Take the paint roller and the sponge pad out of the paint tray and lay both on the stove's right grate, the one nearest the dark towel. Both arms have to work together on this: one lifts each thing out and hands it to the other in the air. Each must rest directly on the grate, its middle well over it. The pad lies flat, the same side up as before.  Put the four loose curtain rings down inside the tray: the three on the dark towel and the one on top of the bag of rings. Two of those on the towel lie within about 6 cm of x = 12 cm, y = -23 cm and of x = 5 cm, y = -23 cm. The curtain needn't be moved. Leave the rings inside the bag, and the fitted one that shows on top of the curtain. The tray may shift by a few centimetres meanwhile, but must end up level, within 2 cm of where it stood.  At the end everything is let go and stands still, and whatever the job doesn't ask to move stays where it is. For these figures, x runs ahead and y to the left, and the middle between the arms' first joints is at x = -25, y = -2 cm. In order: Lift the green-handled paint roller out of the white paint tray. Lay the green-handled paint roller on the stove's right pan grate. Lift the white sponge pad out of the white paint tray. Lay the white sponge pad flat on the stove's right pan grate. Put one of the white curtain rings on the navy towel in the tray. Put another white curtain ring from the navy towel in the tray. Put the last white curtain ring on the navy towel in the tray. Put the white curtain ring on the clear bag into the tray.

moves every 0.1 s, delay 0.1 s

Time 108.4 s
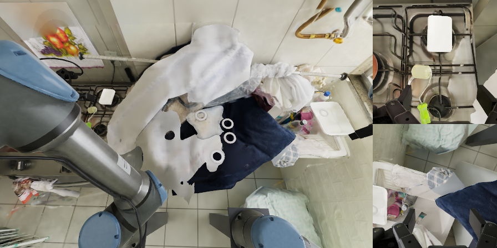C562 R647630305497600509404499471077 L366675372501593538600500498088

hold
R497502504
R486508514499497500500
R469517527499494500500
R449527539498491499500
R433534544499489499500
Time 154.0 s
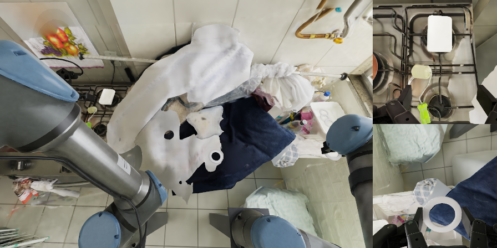C562 R622635290501600509401499514057 L366675372501593538600500498088

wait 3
R501500502
R505498509
R512496520
R521496531501498500490
R529497541
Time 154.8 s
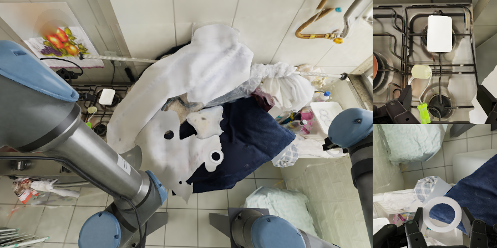C562 R624634294501600509401499514057 L366675372501593538600500498088

R536500549501497501490
R543505557501498501490
R551513561502497501490
R559521565502497500490
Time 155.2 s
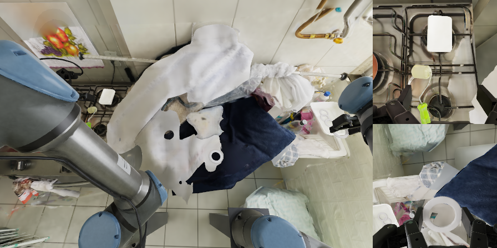C562 R638635312499599511401498511057 L366675372501593538600500498088

R565530566502496500490
R570542566502496500490
R574553563503496500490
R576565557503496500490
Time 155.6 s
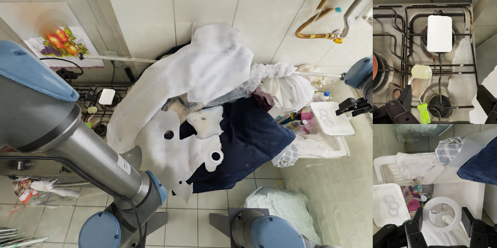C562 R661646336499599514400498506057 L366675372501593538600500498088

R576574551502496500490
R574582542502496500490
R571588534502497500490
R566591525502497500490
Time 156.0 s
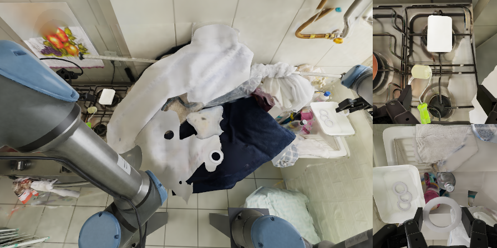C562 R685669353498599516400498502057 L366675372501593538600500498088

R559592517502497500490
R551588510502497499490
R543583503502497499490
R535573500
